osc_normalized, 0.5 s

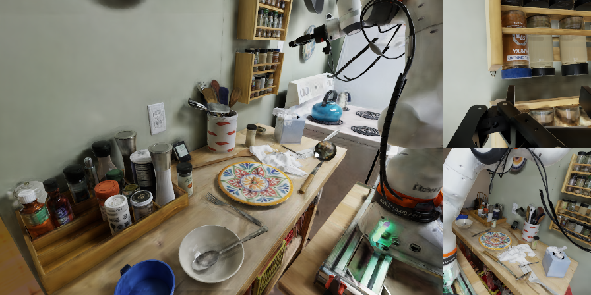R 639 -448 463, 87 32 -38, -32 94 5, 74. Camera 21 661 468, 63 -64 -45, -70 -71 4

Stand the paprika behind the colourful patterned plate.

[0.111, -0.012, 0.035, 0.000, -0.021, 0.014, -0.68]
